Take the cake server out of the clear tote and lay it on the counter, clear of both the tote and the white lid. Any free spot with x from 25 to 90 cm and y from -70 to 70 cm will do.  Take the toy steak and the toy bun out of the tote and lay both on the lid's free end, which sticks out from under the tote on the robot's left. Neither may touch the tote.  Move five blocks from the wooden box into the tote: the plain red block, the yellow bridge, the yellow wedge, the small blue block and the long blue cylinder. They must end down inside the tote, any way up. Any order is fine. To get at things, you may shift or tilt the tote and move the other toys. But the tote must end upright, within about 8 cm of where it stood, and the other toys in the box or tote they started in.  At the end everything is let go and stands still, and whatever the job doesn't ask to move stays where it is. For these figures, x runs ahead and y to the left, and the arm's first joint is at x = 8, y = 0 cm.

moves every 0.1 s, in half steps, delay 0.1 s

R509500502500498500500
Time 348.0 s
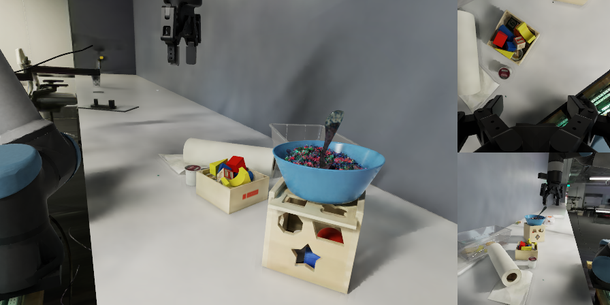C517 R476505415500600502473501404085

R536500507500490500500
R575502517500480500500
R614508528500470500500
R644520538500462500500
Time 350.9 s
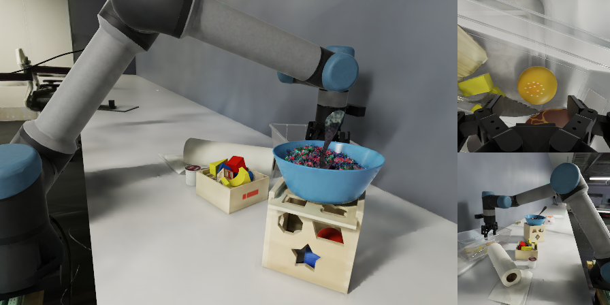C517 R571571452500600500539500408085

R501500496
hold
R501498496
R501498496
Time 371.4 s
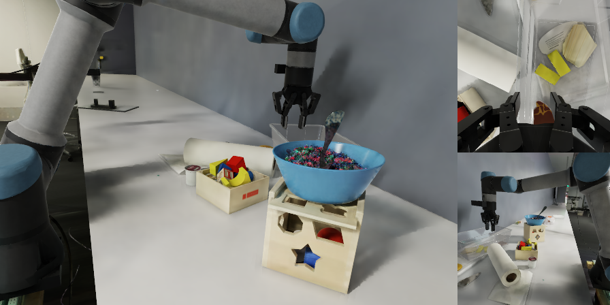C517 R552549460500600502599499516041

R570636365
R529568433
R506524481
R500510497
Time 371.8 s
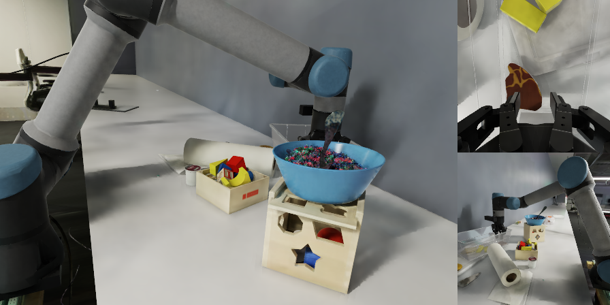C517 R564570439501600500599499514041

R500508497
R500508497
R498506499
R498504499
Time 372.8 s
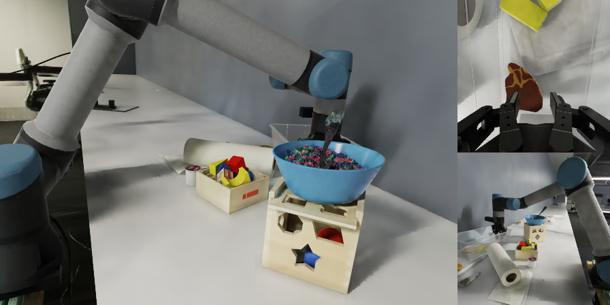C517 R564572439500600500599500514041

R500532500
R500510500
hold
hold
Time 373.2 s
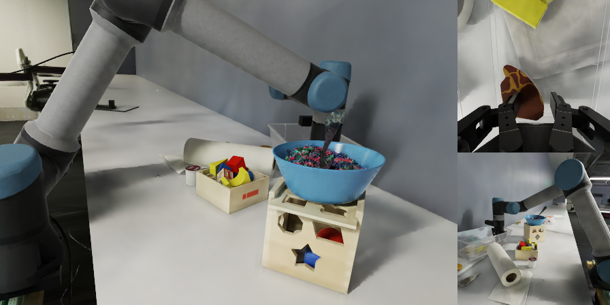C517 R565577439500600500599500514041

hold
R510502506
R521502510
R529502515
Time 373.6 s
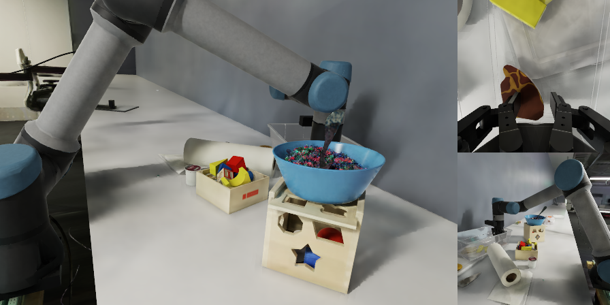C517 R566577439500600500599500514041

R528502514
R528502514
R521500513
R515500510
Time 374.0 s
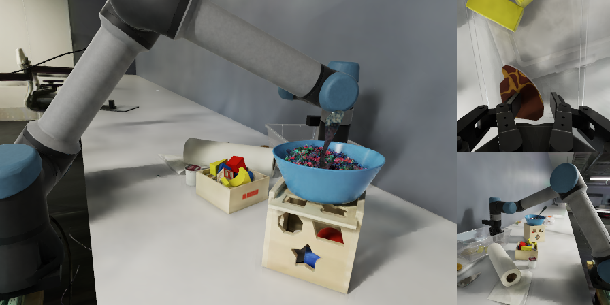C517 R571577441500600500599500514041

R508500509
R502486504500498500514
R495470503500498500514
R478458489500502500528
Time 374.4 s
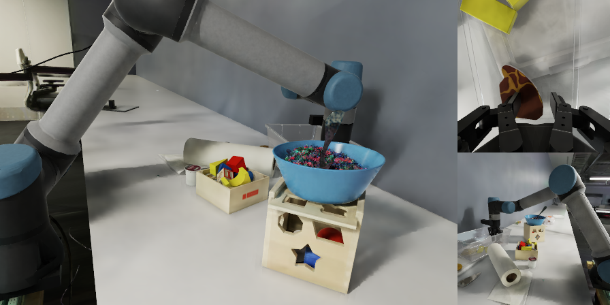C517 R572576441500600500599500514047

R463456476500506500516
R470468479500504500514
R487482491
R500492503
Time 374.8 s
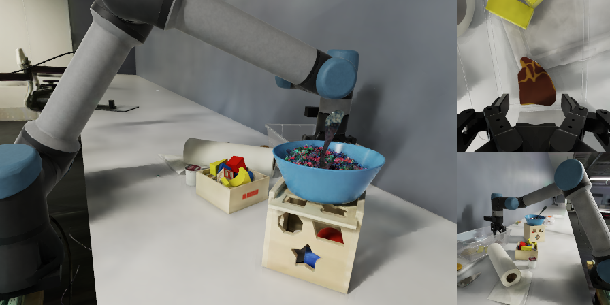C517 R567571438499600500599501512069

R500494503
R500500500
hold
hold
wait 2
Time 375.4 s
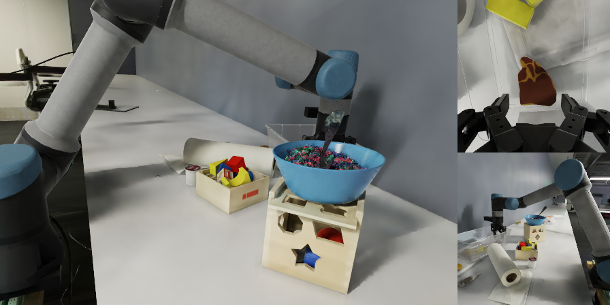C517 R567571438499600500599501512069

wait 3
R502516501
R506554502500496500500
R507570501500494500500
R503550500
R499518502
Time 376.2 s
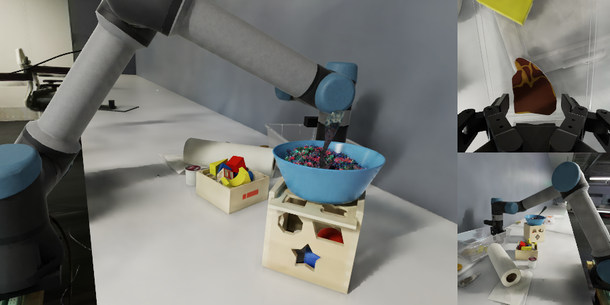C517 R568578438500600500599500514069

R497506500
R497506500
R498506499
R500504500
hold
R500502500500500500466
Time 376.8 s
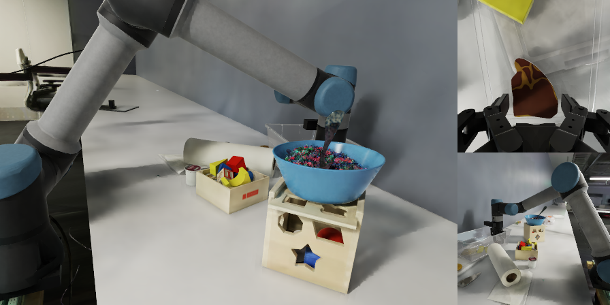C517 R568580438500600500599500515069

R500502500500500500466
R500502500500500500467
R500500500500500500479
R500500500500500500479
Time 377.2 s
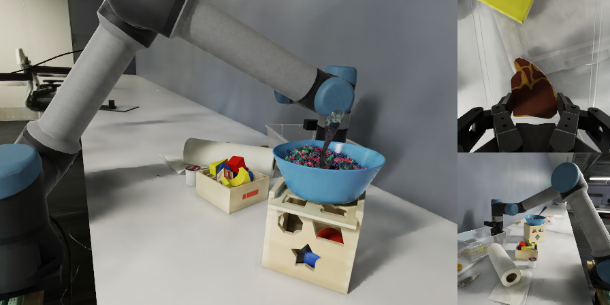C517 R568580438500600500599500515056

R500500500500500500479
R495480512
R492462525
R480442557
R474436581
R468430597
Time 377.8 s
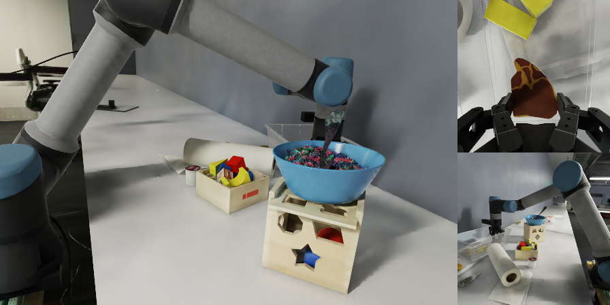C517 R566574445499600500599501515056

R470430596498498499490
R468428597
R468428597
R468428597
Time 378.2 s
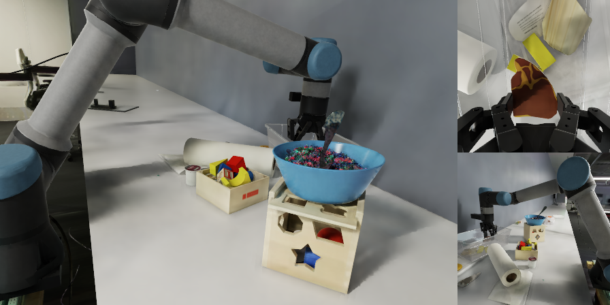C517 R560562462499600499599501516056

R468430597
R468432597500500497490
R468436597
R467436596
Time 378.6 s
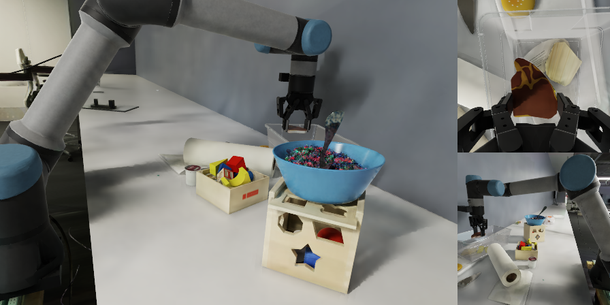C517 R554550480500600499599500516056

R468436597497500500490
R467436596
R468438597
R467438596
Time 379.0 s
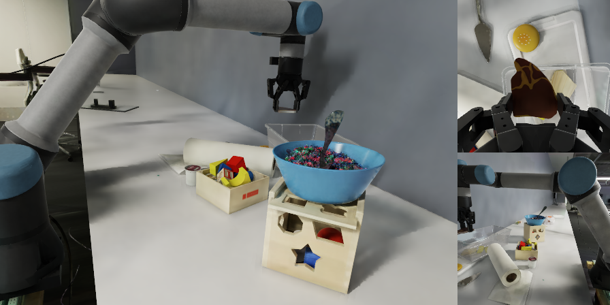C517 R548538497500600498599500516056

R468438597
R474450578
R479462561
R488482532
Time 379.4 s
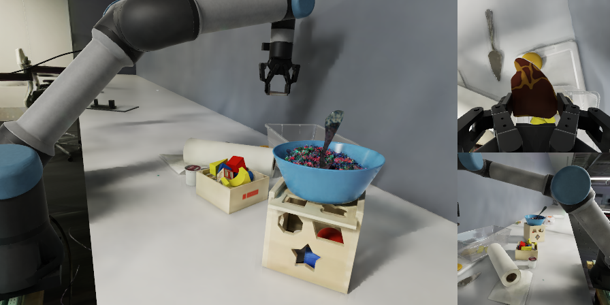C517 R543528513500600498599500516056

R493492515
hold
hold
R499496502
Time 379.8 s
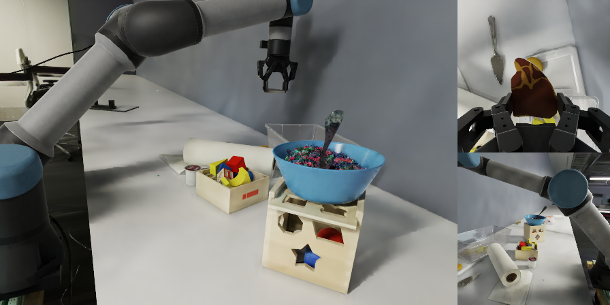C517 R542527516500600497599501516056

R499496502
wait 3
R514528505498494499490
R548604512498482499490
R582700518497468500490
R593764512496462502490
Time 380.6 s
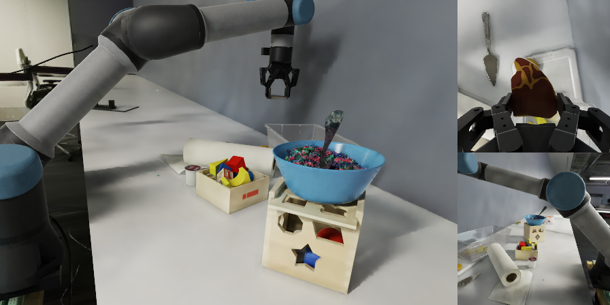C517 R547537518501600497597500523056

R578762502496462502490
R549692492496474502490
R522594493497486500490
R507530492
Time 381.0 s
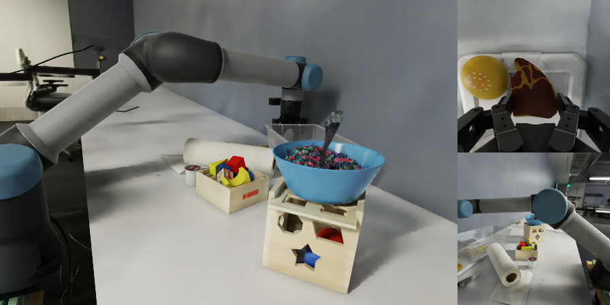C517 R559577519501600496591501542056

R502508494
R501506496
R503504497
R501504496
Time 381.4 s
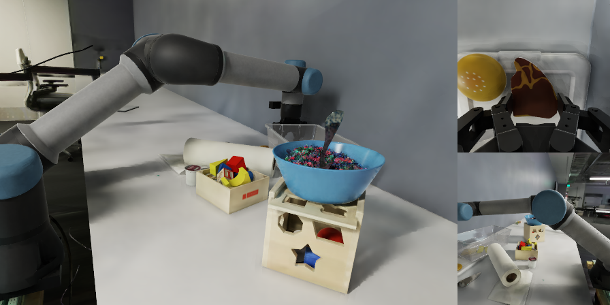C517 R560579519502600495590501543056

R503504497
hold
hold
hold
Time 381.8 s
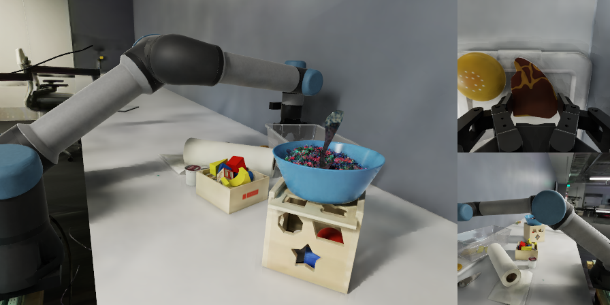C517 R560579518501600495590501543056

R500500500500502500514
R500500500500502500510
R500500500500500500510
hold
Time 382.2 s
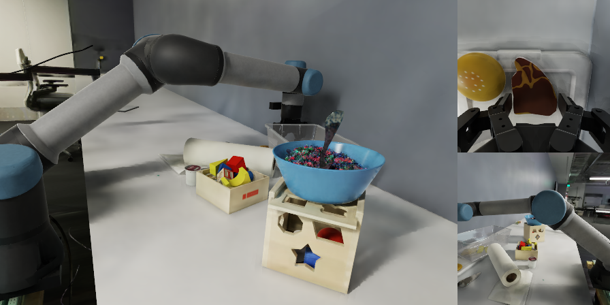C517 R560579518501600495591501542065

hold
hold
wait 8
R500476500
R498452499
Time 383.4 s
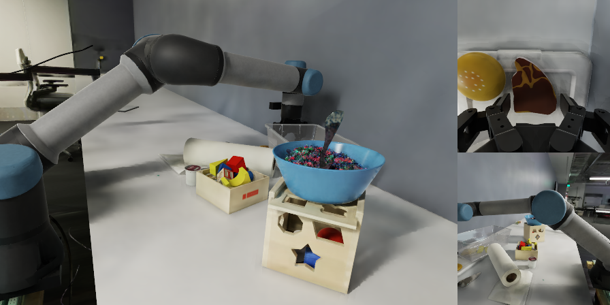C517 R560579518501600495590501543066

R486432501500512500500
R472426502500522497500
R458428506501534496492
R451434508501536493492
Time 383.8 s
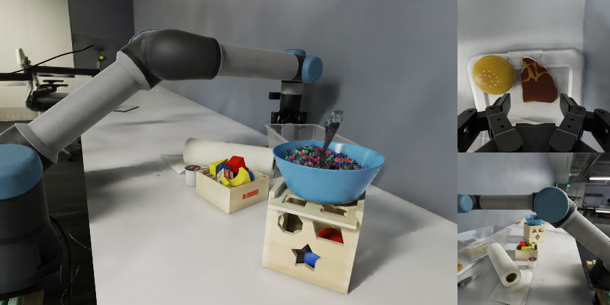C517 R557569518501600494594501534066

R447438507501538493488
R447438507501538493500
R447440507502536494492
R447442507501536496500
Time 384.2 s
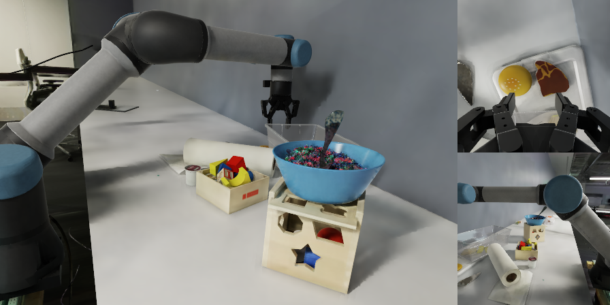C517 R548558519504600494599497511054

R455452506501530496494
R465460504501524496500
R479478503500512497500
R490486502
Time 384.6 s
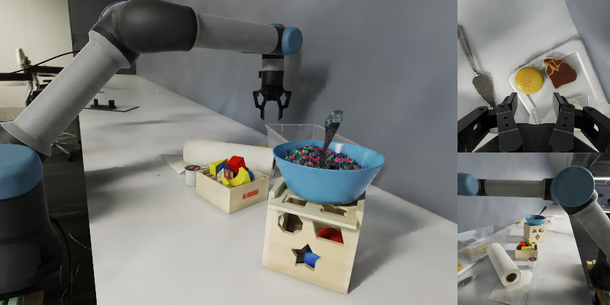C517 R541551519505600494600494492048

R496494502
R496496502
R496498502
R497496503
R497498503
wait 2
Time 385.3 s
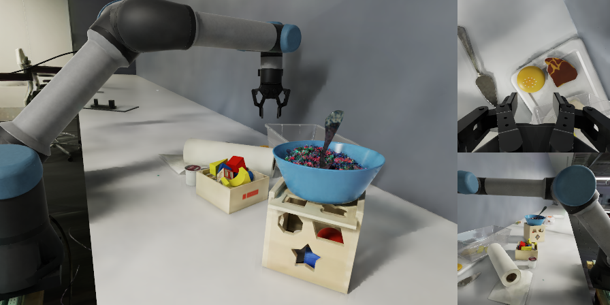C517 R540550520505600493599494491048

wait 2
R500498494
R501494477501506498500
R502490452501512498500
R503486426500520497500
R499486404500526497500
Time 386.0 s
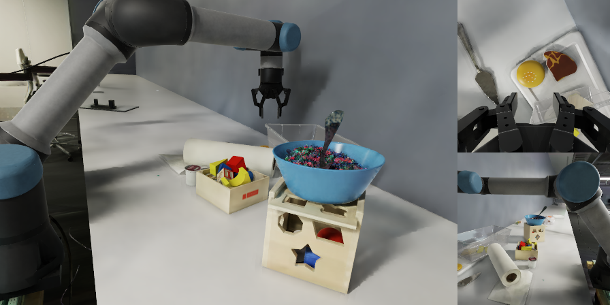C517 R540549514506600494599493487048

R493486383501532496500
R485488368501536496500
R473492357500538494500
R461500352500540494500
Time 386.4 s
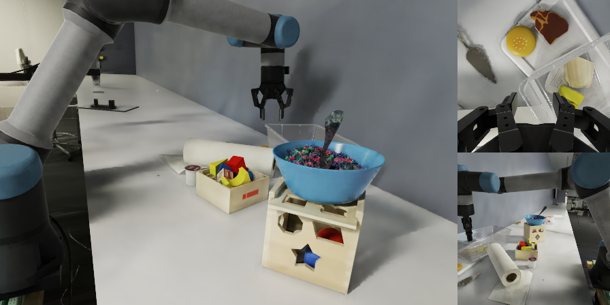C517 R538547493507599492594491467048

R450506348501540493500
R441514351501540493500
R432520359501540493500
R427526370500538494500
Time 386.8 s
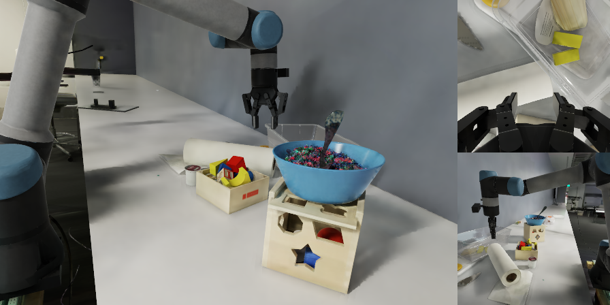C517 R528548466509599491582488445048

R425528382501534496500
R431528400501530496500
R439526418501524496500
R453522441500518497500
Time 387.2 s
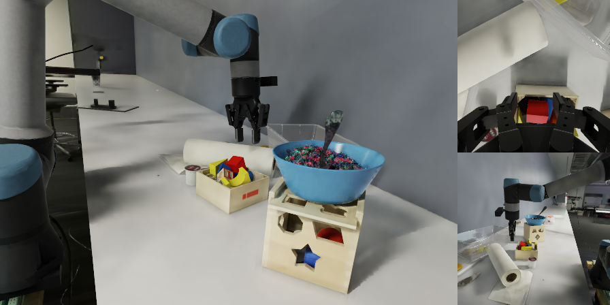C517 R514553446510599489569486429048

R472516462498512499500
R489508482500506500500
R500504494
hold
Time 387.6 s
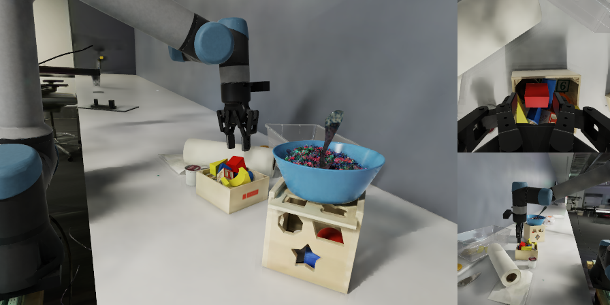C517 R509556440510599488564485424048

hold
hold
R502518494
R505552488
R506564487
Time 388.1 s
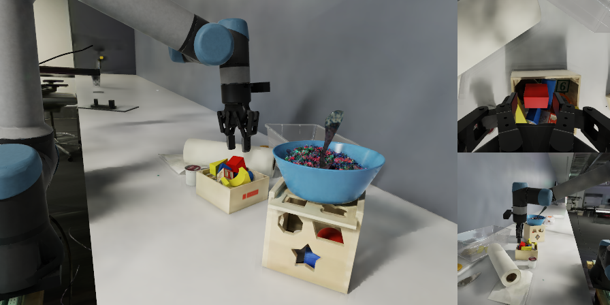C517 R510557439510599488563485424048

R502544491
R500514497
hold
hold
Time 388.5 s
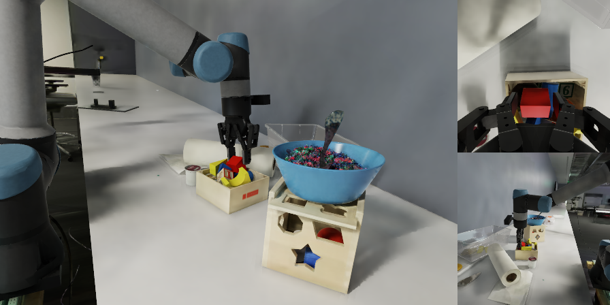C517 R510564438510599488563485424048

hold
R500502500500502500467
R500502500500502500467
R500502500500500500468
R500502500500500500479
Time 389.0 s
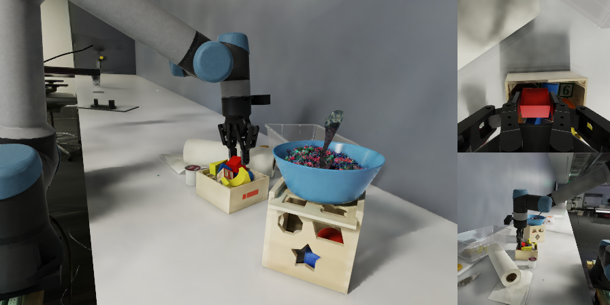C517 R510564438510599488563485424036

R500502500500500500479
R500502500500500500479
hold
hold
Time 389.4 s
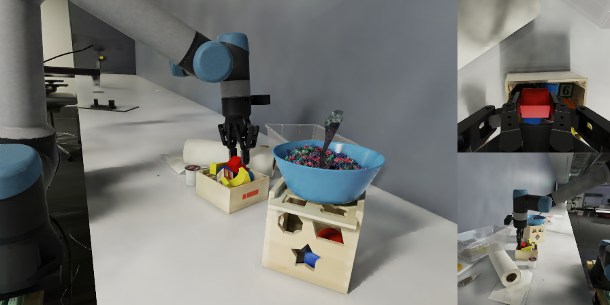C517 R510564438510599489563485424036

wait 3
R498500499
hold
hold
R502472501
R503444503
R537420509502504501490
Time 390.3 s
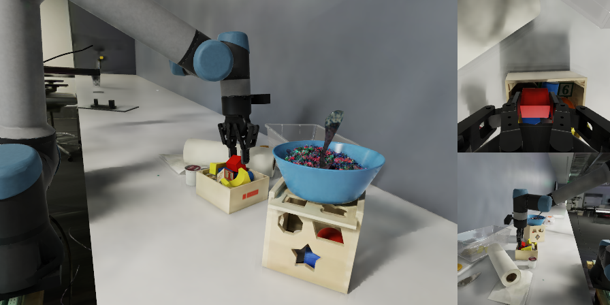C517 R510562438510599488563485424036

R570418514504506501490
R602420517506508500490
R605426517506506500490
R607430517506508500490
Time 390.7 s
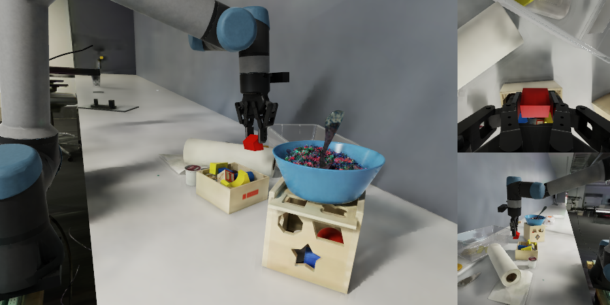C517 R523548440508599490561487422036

R607432517506508502490
R589442514504506501490
R570454511504504501490
R536474505
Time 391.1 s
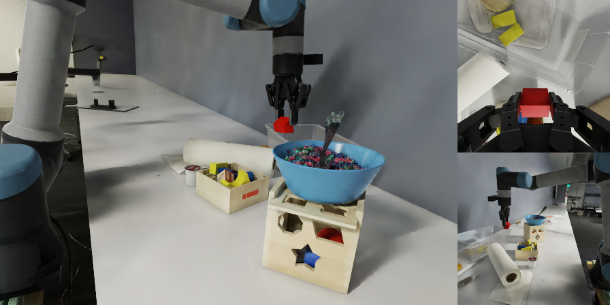C517 R541537443507600493558490419036

R517488502
R503496500
R503496500
R502496501
R502496501
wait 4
R517512504501502498490
R562552514504506501490
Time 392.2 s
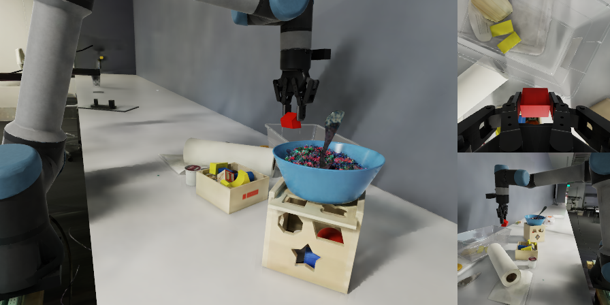C517 R544535444507600494557491418036

R615606526510510501490
R650654532513514503490
R652676529516516503490
R629666522514514505490
